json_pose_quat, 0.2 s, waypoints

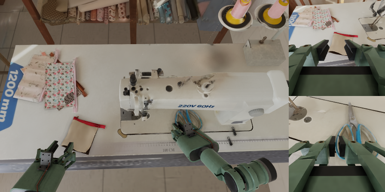R 788 -182 20, 62 17 -76, 27 -96 0, 8. L 727 220 91, 73 -13 -67, -16 -99 0, 38. Camera 586 -9 793, 40 -6 -92, -7 -100 4
{"right": {"position": [0.788, -0.182, 0.020], "rotation": [0.046, -0.931, -0.126, -0.341], "gripper": 0.008}, "left": {"position": [0.727, 0.220, 0.091], "rotation": [0.036, 0.911, -0.074, 0.404], "gripper": 0.038}}

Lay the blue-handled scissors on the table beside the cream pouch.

{"right": {"position": [0.768, -0.180, 0.036], "rotation": [0.058, -0.925, -0.158, -0.339], "gripper": 0.000}, "left": {"position": [0.727, 0.220, 0.089], "rotation": [0.037, 0.912, -0.075, 0.402], "gripper": 0.040}}
